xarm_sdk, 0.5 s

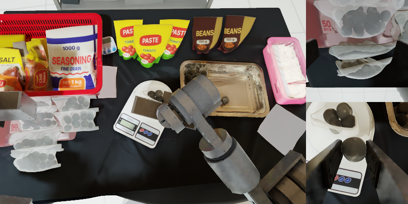R 501 0 106, 35 -9 -93, -32 -95 -3, 27. L 481 419 135, 1 0 -100, -1 -100 0, 94. Camera 285 101 784, 34 -10 -94, -9 -99 8
right.set_servo_cartesian([501.1, 0.5, 106.1, -178.2, -21.3, -19.5])
right.set_gripper_position(247)
left.set_servo_cartesian([480.8, 419.4, 134.6, 179.9, -0.5, -0.7])
left.set_gripper_position(849)

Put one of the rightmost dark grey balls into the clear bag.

right.set_servo_cartesian([508.1, 5.6, 107.4, -177.9, -21.6, -19.7])
right.set_gripper_position(225)
left.set_servo_cartesian([480.7, 419.5, 134.6, 179.8, -0.6, -0.8])
